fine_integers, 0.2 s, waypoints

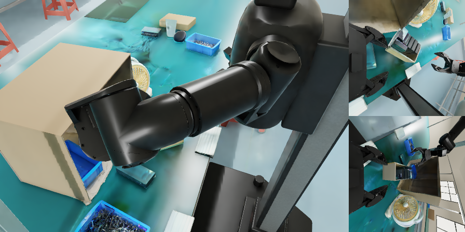R 237 -124 164, 64 65 -42, 71 -70 1, 74. L 319 145 149, -18 -58 -79, -95 30 0, 86. Camera 7 705 872, 27 -67 -69, -93 -38 0
23672,-12383,16426,-21645,-9155,-13820,7416,31894,14460,14889,15126,-20663,5185,8558

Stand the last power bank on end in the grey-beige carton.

23675,-12379,16433,-21625,-9142,-13825,7489,31610,15622,14034,14025,-22240,4073,8538
